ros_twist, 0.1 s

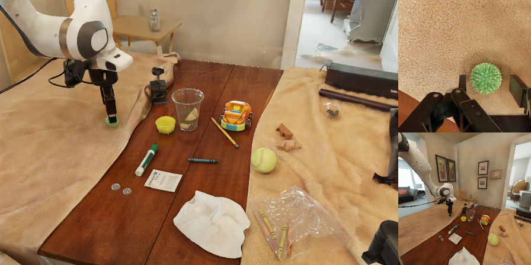R 582 231 42, 0 0 -100, 64 77 0, 55. Camera -34 -444 595, 70 41 -58, 51 -86 0

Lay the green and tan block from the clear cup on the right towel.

twist: {linear: {x: 0.000, y: 0.000, z: 0.000}, angular: {x: 0.00, y: 0.00, z: 0.00}}
gripper: {position: 0.055}
